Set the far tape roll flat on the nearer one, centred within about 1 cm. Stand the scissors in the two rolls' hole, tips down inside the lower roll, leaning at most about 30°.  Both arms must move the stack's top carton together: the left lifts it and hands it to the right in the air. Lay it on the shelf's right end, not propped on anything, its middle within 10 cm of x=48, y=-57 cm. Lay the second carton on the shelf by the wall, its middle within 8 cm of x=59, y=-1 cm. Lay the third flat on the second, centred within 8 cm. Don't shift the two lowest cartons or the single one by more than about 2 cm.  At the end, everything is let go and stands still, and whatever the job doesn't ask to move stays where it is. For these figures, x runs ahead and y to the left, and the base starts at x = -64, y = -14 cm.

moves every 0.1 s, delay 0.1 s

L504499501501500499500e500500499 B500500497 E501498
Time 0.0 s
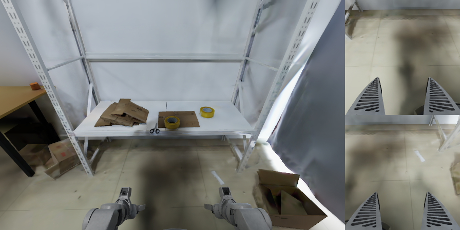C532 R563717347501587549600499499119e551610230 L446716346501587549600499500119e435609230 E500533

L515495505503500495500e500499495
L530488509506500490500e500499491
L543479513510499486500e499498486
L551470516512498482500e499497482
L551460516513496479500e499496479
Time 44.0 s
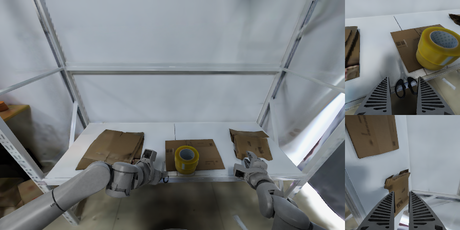C532 R601645377527537589511407535037e611588231 L485657362525575561594495468073e394581265 E500533

L509496490505503502500e499502493
L504498495e499501496
hold
hold
hold
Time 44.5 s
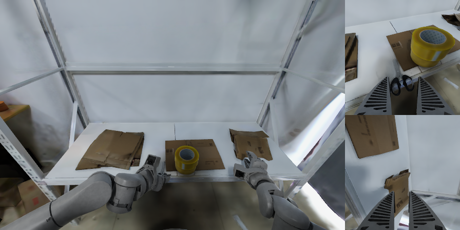C532 R601645377527537589511407535037e611588231 L488656359525572565593500464073e394582263 E500533

hold
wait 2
L500504501500500500513
L501508502500500500513
L501514502499500500507
L501516502
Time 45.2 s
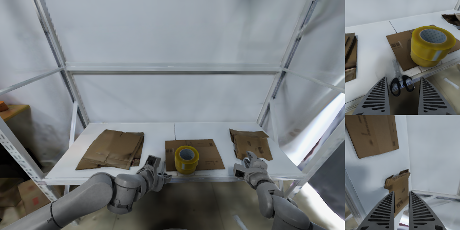C532 R601645377527537589511407535037e611588231 L488658359525572565593500464084e395583263 E500533

L500515503500501500500
L500513501
L498512501e503505495
L499510500500500500493e503506495
L500509497499500500493
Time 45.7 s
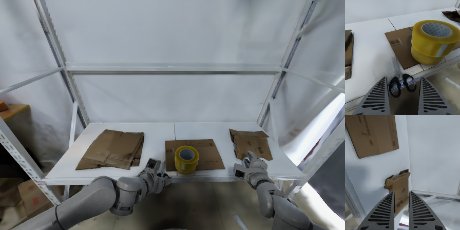C532 R601645377527537589511407535037e611588231 L488663361526571565593500463083e396584262 E500533

L500506498499499500490
L500505499499499500495
L500505499500500500491
L499504499500500500494
L499504498499500500491
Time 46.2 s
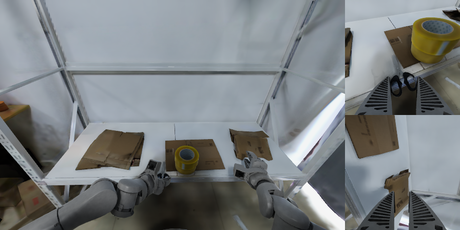C532 R601645377527537589511407535037e611588231 L489665361526571565593500463067e396585262 E500533

L499504498499500500494
L500504498499500500460
L500504498499500500460
L500504497499500500460
L500504497
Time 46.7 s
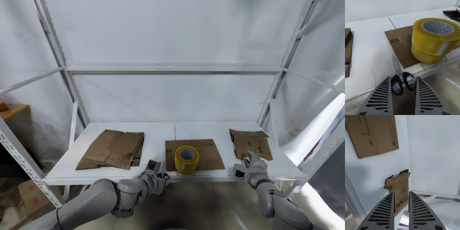C532 R601645377527537589511407535037e611588231 L488665361526571565593500463064e396585261 E500533

L500504497
L500498497
L500491497
L500478498498498498490
L501469499498497496490
L503473499497493491490
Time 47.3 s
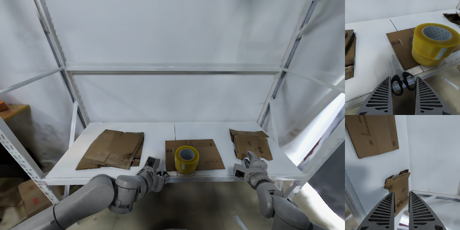C532 R601645377527537589511407535037e611588231 L488659361526572565594498465064e396585261 E500533

L505482498496490486490e503509481
L506486497495489484490e506513478
L508489494494489484490
L507488496494489484490
L506487498494488484490
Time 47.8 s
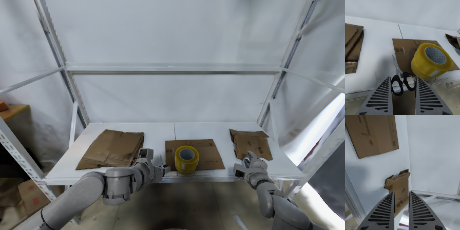C532 R601645377527537589511407535037e611588231 L489648362531569565595474483064e396587253 E500533

L505487498494488484490
L506486498495488484490
L506486498495488484490
L507486498494489483490
L506486498494489484490
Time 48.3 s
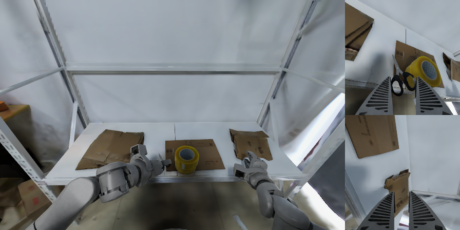C532 R601645377527537589511407535037e611588231 L490641362536566566585448506064e400592246 E500533

L505486499495488484490
L506485499495488484490
L505485498494488484490
L506484499495488483490
L506485500495488483490e509506490
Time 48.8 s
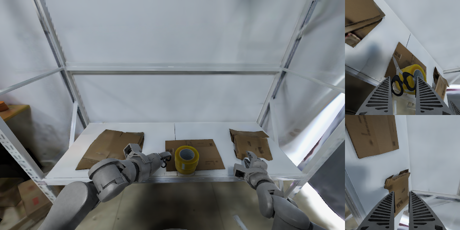C532 R601645377527537589511407535037e611588231 L491633363538562569565429527064e406597238 E500533

L506485499495488483490e508504492
L504485500495488484490
L505485499494489484490
L506485499494489484490
L505484500495488484490
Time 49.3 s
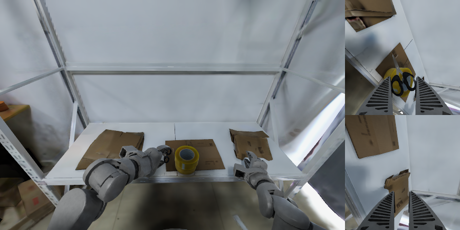C532 R601645377527537589511407535037e611588231 L492625363540557572536418544064e413601233 E500533

L506484500495488483490e513505495
L506484500495488483490e510504497
L504484500495489484490
L505485500495490485490
L506486500495490485490
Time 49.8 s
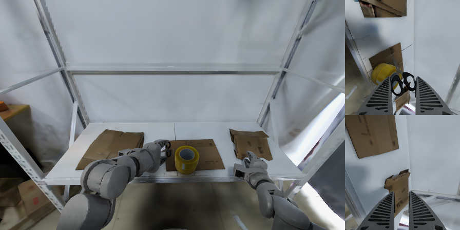C532 R601645377527537589511407535037e611588231 L494617364539552576503417555064e421604230 E500533

L504489500497492489490e508503501
L502493500498495493490e497500505
L501497500499498497490
L503498499
L503499499
